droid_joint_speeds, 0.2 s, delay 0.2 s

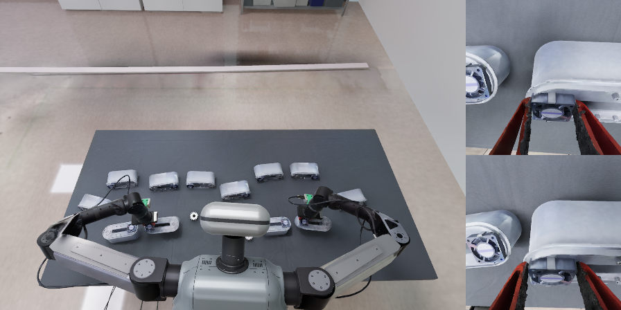R joints 27 115 -55 -10 -79 63, 342 -331 118, -2 8 -100, -2 -100 -8, 38. L joints -23 103 -45 17 78 -69, 277 385 110, 1 -2 -100, 16 -99 2, 39. Camera -129 7 1303, 57 1 -82, 5 -100 2

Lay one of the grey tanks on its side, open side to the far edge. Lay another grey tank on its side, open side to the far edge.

[-0.37, -0.34, 0.56, -1.13, 0.30, 0.42, 1.00, 0.52, -0.30, 0.43, 1.22, -0.36, -0.44, 1.00]
